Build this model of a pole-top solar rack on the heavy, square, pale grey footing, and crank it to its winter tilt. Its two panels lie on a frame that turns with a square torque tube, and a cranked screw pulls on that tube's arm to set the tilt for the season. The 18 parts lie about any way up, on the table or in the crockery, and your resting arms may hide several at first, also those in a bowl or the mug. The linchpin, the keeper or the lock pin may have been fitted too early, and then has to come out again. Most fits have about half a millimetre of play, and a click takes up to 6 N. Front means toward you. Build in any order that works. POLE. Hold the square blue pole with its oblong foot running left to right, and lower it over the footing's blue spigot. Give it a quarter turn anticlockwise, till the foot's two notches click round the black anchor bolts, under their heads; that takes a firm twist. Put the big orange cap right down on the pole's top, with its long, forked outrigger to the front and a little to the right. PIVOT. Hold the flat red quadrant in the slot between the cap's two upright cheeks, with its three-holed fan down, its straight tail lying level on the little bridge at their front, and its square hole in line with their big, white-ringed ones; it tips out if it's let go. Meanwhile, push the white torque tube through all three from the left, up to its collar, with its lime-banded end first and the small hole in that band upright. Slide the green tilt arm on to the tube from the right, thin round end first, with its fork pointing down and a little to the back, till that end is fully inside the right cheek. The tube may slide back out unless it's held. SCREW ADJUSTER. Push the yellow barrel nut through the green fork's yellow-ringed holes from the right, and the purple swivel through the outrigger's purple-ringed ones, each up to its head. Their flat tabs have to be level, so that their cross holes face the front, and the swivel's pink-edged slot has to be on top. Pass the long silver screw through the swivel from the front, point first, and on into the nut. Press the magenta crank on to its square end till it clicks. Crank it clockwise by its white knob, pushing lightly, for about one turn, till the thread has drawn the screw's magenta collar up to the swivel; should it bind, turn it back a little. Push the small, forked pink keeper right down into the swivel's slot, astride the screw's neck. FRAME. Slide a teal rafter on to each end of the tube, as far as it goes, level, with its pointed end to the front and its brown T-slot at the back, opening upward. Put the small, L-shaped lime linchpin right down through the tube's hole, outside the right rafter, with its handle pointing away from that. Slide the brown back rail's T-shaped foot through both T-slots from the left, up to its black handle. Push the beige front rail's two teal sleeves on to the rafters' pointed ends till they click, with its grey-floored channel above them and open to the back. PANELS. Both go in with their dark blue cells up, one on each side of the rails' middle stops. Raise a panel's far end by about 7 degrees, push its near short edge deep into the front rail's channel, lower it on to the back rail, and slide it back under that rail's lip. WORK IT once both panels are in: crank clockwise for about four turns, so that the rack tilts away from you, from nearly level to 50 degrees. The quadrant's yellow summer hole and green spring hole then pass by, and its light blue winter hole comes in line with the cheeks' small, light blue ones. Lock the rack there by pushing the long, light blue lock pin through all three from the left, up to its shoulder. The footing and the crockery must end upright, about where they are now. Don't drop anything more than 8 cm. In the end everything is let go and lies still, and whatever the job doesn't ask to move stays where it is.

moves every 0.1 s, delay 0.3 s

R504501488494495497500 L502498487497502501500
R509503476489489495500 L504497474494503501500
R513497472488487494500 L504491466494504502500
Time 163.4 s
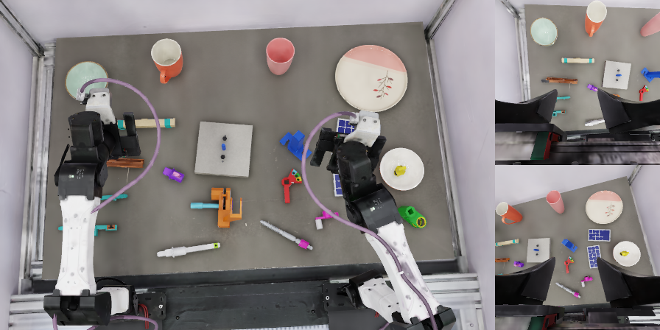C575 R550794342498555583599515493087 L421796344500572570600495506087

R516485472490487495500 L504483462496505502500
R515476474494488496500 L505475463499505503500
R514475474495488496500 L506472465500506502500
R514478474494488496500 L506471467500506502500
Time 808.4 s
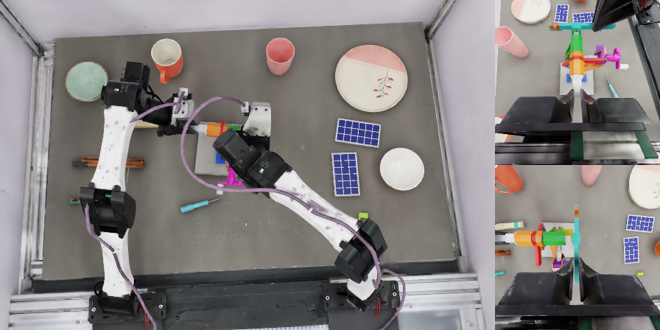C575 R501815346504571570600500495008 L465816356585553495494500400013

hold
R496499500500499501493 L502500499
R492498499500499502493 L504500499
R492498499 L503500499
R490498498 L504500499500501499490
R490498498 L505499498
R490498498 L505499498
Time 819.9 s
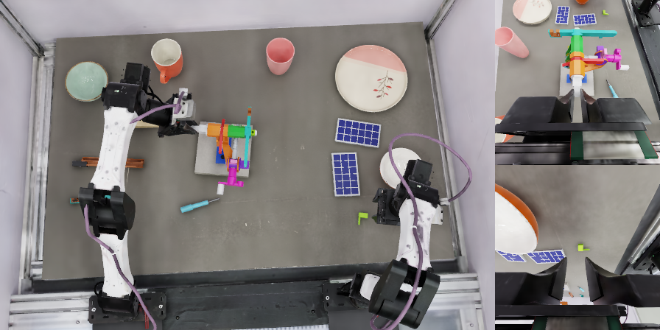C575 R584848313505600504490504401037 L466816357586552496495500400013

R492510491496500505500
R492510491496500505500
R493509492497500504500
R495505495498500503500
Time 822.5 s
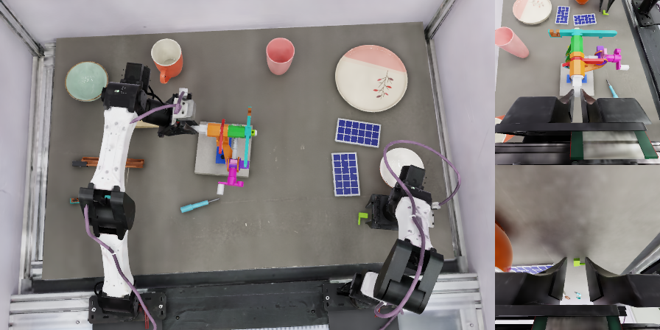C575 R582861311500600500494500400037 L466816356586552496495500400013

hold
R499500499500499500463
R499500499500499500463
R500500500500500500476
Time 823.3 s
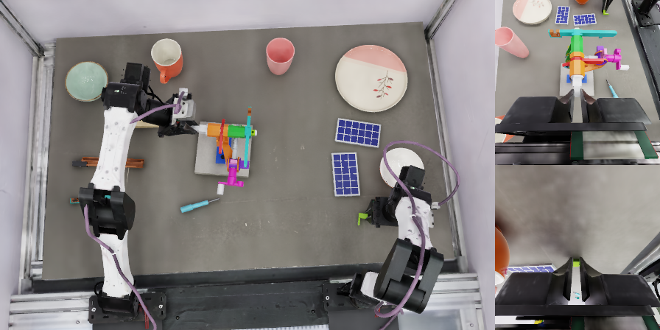C575 R582862310500600500495500400013 L466816356586552496495500400013

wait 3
R497484496498501501490
R493468492496502502490
R488458504505503501490
R485452518514505499490
R478458525519505498490
R474464526520505499490
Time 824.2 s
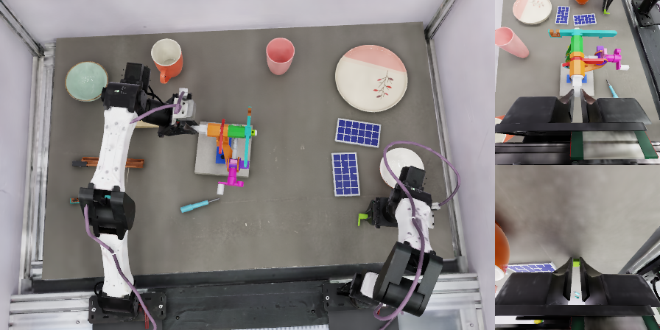C575 R582857310501600501494501400013 L466816356586552496495500400013

R473470524519505500490
R475474523519506500490
R476476522520506500490
R477477522520506499490
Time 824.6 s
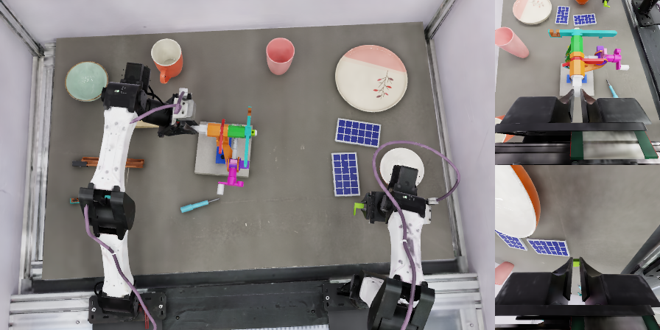C575 R576847316504598520495520402013 L466816356586552496495500400013

R478475523521506499490
R479473525522507498490
R480472526522507498490
R480471526523507498490
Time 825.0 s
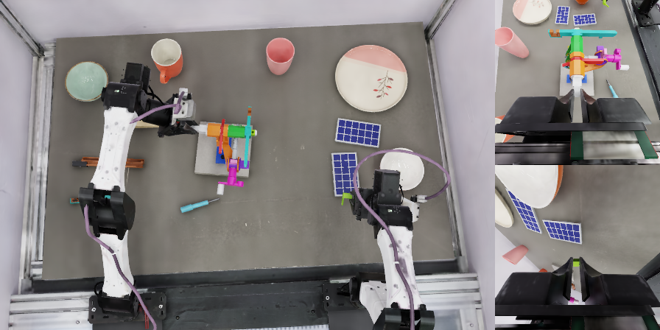C575 R567841321504592539495539408013 L466816356586552496495500400013

R480471527523507499490
R480470527524506499490
R479467527525506500490
R479465527526506500490
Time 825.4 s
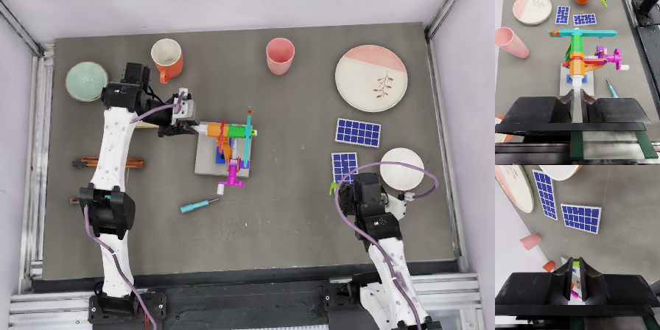C575 R558834326506582556496557418013 L466816356586552496495500400013

R478463527526506500490
R478462527526506501490
R477461527526506501490
R477463526526505501490
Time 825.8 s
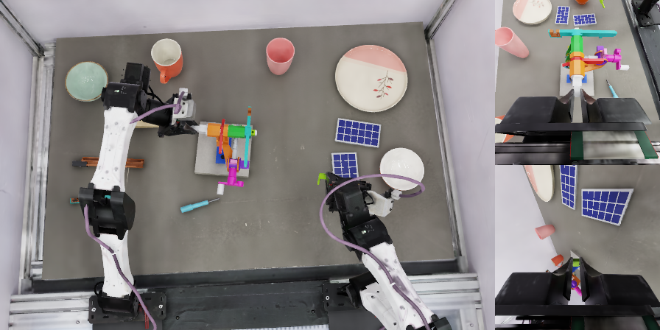C575 R549827332507567574498574433013 L466816356586552496495500400013

R476463524526505501490
R476462523526504502490
R476461522525504502490
R477462520524503501490
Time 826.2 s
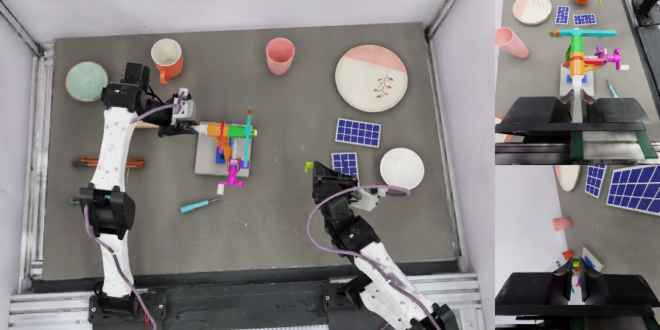C575 R541821337507552585499585448013 L466816356586552496495500400013

R478464518522503501490
R479466516521502500490
R480467515520502500490
R481469513519502500490
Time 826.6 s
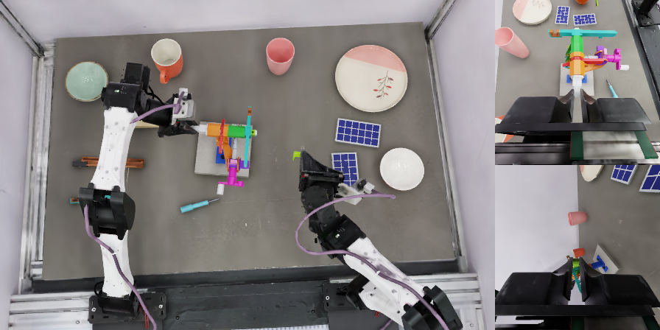C575 R532814342507533594498595467013 L466816356586552496495500400013

R482469512518502501490
R482470511518501501490
R483473510517501500490
R482476510515501499490
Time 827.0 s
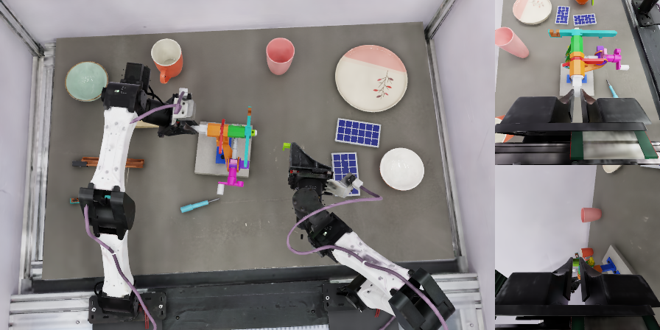C575 R526809346507518598500598482012 L466816356586552496495500400013

R475476513512501499490
R470475516510501499490
R474473514508501500490
R474470515508500503490
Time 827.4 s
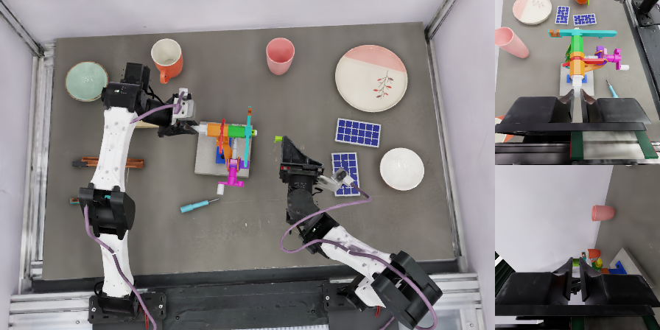C575 R521807349508508599502600492012 L466816356586552496495500400013

R477473513506500504490
R476477513505499505490
R477482511504499504490
R484488507503499503490
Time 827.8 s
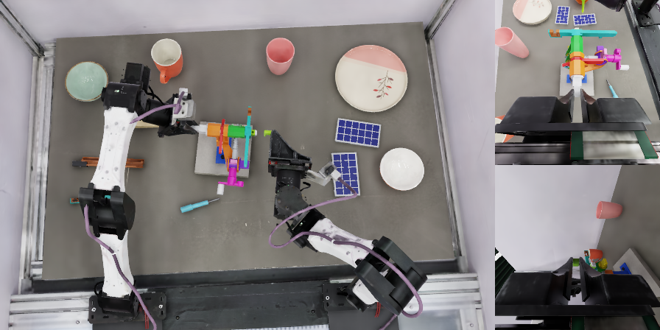C575 R514804353509503600504600497012 L466816356586552496495500400013

R488492504503499502490
R491494503502499502490
R491495502502498502490
R491497502502498502490
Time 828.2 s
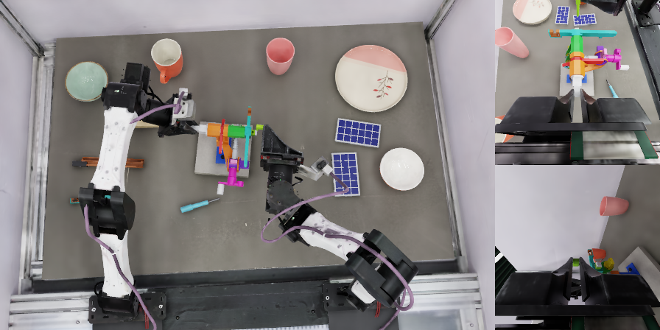C575 R510804355509502600503600497012 L466816356586552496495500400013

R491499502502498502490
R491500502
R492499501
R493497500
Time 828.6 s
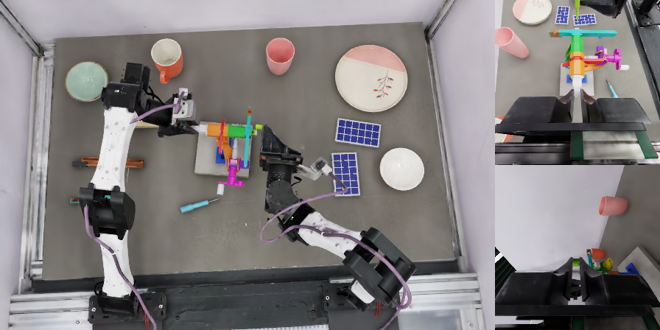C575 R510805355509502600503600498012 L466816356586552496495500400013

R493495500
R494496500
R494497500
R493497500
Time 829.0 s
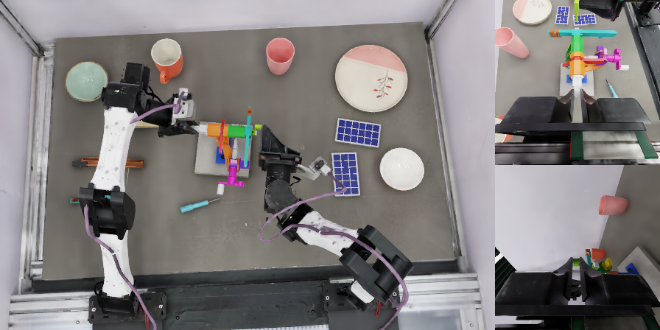C575 R509806356509502600502600498012 L466816356586552496495500400013

R494497500
R495498500
R496497501
R497496501
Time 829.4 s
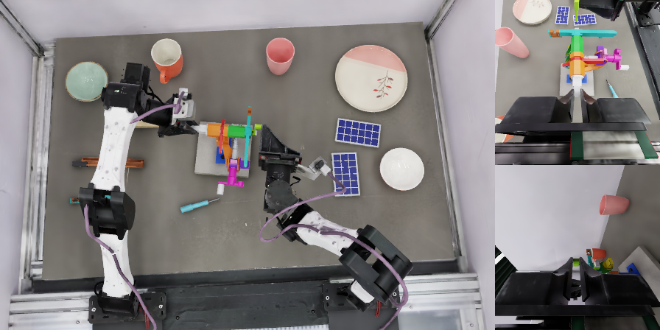C575 R509805355509501600502600498012 L466816356586552496495500400013

R498496501
R498496501
R498495501
R499496501
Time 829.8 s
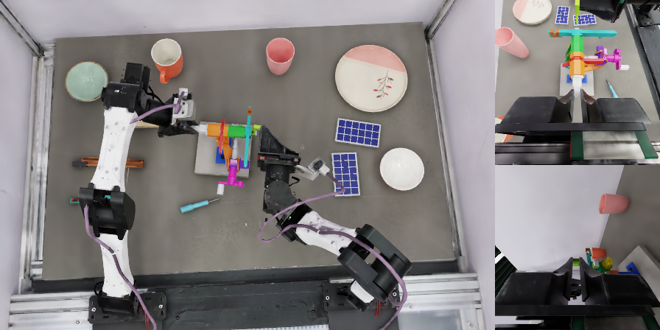C575 R509806355508502600502600498012 L466816356586552496495500400013

R499496501
R500498500
hold
hold
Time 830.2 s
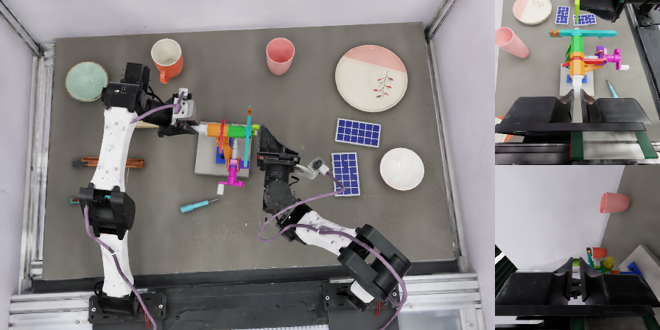C575 R508805356507501600501600499012 L466816356586552496495500400013

hold
R500500501500499500490
R500500502500497500490
R499501502500496500490
R501502503500496500490
R501503502500496500490
R504505502500497500490
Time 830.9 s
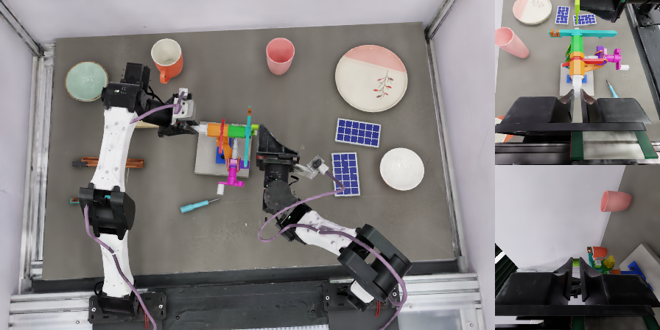C575 R507805355505501600502600499012 L466816356586552496495500400013

R506508502
R507511502
R507515501
R508517501
